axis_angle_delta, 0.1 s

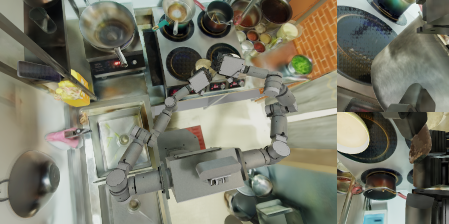R 565 -269 592, 56 -34 -75, -70 -67 -22, 0, tips -62 -83 120, -60 -94 119, -31 -91 90, -6 -90 63. L 544 -169 462, 41 -14 -90, 68 -61 40, 0, tips -57 103 102, -55 108 108, -26 117 110, -11 105 31. Camera 169 217 1399, 19 -13 -97, -18 -98 10

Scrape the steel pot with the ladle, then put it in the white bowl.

right position: -0.1 -0.3 1.4; rotation: 0.64 -0.77 -0.04 0.7; thumb: 0.0 0.0 0.0; index: 0.0 0.0 0.0; middle: 0.0 0.0 0.1; ring: 0.0 0.0 0.0
left thumb: -0.1 0.0 0.0; middle: 0.0 0.0 0.0; ring: 0.0 0.0 0.0
